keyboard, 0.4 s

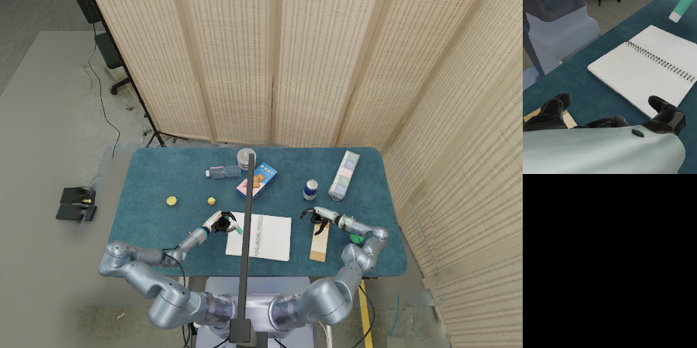R 213 1275 482, -71 48 -51, -60 -4 80, 88, tips -9 82 128, -23 157 130, -26 79 87, -42 74 79, -59 69 77. L -116 1234 470, 96 27 -8, 5 13 99, 23, tips 2 93 115, 21 118 144, 30 69 105, 44 68 91, 58 62 77. Camera 1384, 0 86 51, 100 0 0

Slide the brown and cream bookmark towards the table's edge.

R> d27 f13 s8 i8 q8 l11 z5 L> a21 f10 s11 i7 e7 j13 x23
